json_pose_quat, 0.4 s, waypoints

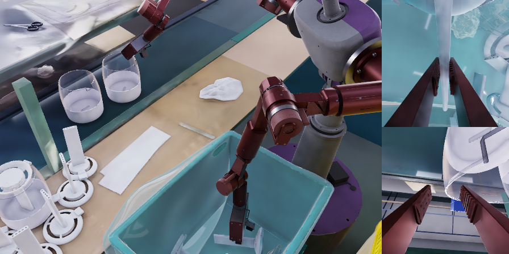R 620 -467 174, 38 -60 -71, 79 61 -9, 42. L 399 277 -219, 3 27 -96, 53 81 24, 11. Camera 751 803 950, -22 -68 -70, -95 30 0
{"right": {"position": [0.620, -0.467, 0.174], "rotation": [0.323, 0.394, 0.836, -0.204], "gripper": 0.042}, "left": {"position": [0.399, 0.277, -0.219], "rotation": [0.024, -0.278, -0.951, -0.133], "gripper": 0.011}}

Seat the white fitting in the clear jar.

{"right": {"position": [0.615, -0.457, 0.191], "rotation": [0.322, 0.393, 0.837, -0.204]}, "left": {"position": [0.400, 0.277, -0.219], "gripper": 0.000}}
